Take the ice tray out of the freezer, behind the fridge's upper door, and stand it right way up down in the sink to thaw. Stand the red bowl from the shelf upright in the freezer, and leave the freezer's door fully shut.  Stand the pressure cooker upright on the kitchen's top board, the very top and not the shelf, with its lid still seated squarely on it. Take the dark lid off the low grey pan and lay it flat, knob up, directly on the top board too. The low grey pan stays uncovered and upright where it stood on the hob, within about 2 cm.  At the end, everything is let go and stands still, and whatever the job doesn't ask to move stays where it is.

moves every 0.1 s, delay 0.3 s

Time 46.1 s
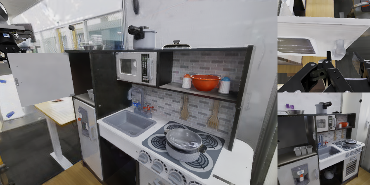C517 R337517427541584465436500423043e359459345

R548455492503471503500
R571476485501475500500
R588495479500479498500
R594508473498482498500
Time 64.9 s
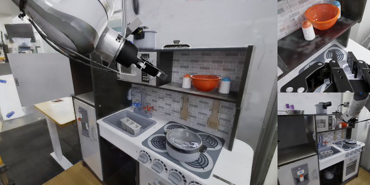C517 R522523367585551513509509401024e398430296

R536498504505506498500
R522498503504504499500
R514498501503503500500
R508498500
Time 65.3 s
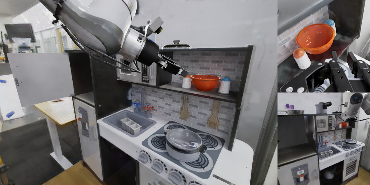C517 R539521367588546508501516401024e406434301

R506498500
R505499500
R505499499
R504500499
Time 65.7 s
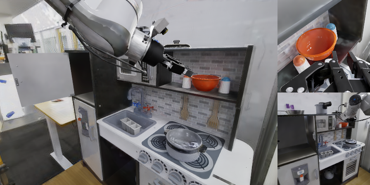C517 R542521367589545508499518402024e409436303

R503500500
hold
hold
hold
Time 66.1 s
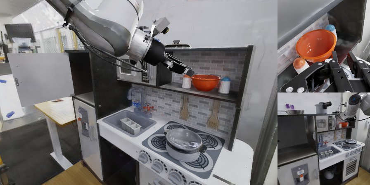C517 R543520367589545507498520402024e409436303

hold
hold
hold
R505501500
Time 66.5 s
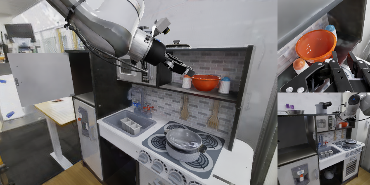C517 R543520367589545507497520402024e409436304

R510502501
R525505502
R538509503
R542514505
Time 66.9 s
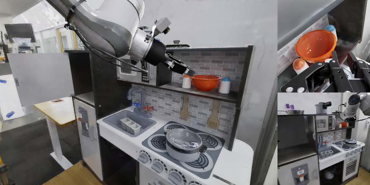C517 R544520367589545506497519402024e410437304

R542519506
R536521508
R532520509
R526516509
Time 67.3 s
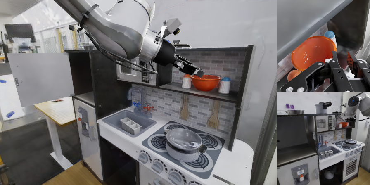C517 R552522367589545505496518402024e415440306

R522512508
R516508507
R511505505
R507503505
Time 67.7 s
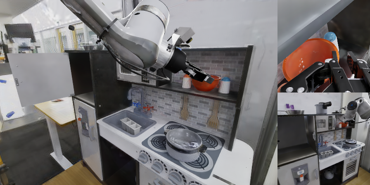C517 R561527368589545505496518402024e422446309

R503501504
R502501503
R500500503
R500501503
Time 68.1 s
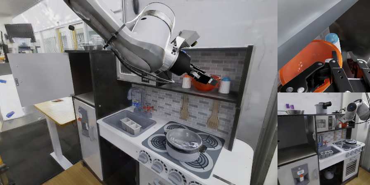C517 R564529368589545505496518402024e425449310

hold
R500501501500499501476
R500501500500500500476
R500500500500500500480
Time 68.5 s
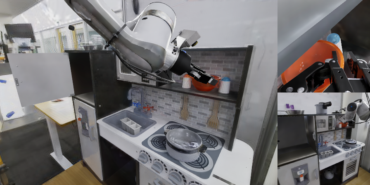C517 R564529369589545506497519402024e425450310

R500500500500500500490
R500500500500500500492
R500500500500500500492
R500500500500500500492
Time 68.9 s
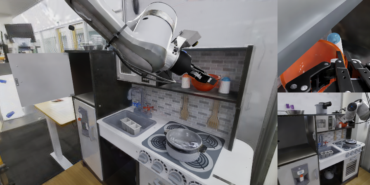C517 R565529369589546507498519402009e426450310

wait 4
R500497500
R499495500
R494490494
R489486488
R481484480
R474483473
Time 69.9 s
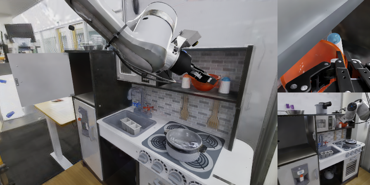C517 R565529369589546507498519402009e425450310

R471486474
R471488476
R476491483
R480493488
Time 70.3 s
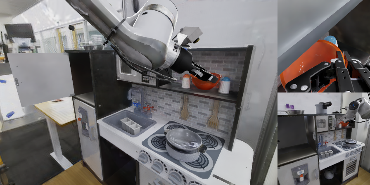C517 R564527366589546507498518402009e424448309

R484495492
R486495493
R488495494
R488494494
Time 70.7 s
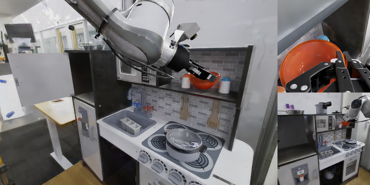C517 R560525362589546507498518402009e421444307

R489494495
R491495497
R495497498
R498499500
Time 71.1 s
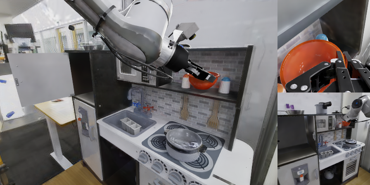C517 R559525361588546507498519402009e420443306

R501501502
R502502502
R503501502
R504501501
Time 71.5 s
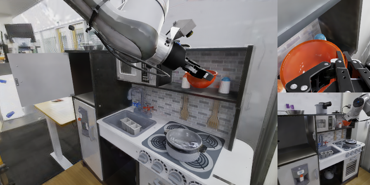C517 R556524360588546507498519402009e418441305

R504501500
R504501500
R503502501
R503502501
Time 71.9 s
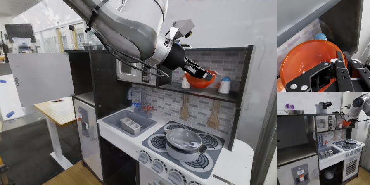C517 R556524361589546507498519402009e418441305

R503502501
R503502501
R503501501
R503500502
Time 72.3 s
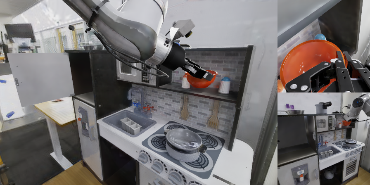C517 R556524360589546506498519402009e418441305

R503499502
R502499501
R501499501
hold
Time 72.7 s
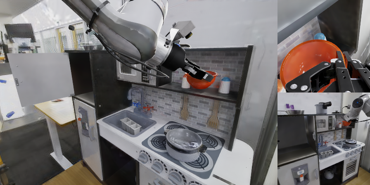C517 R557524360589546506498519402009e418442305

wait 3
R492500495
R484500489
R463500475
R442500461
R421498458500499500492
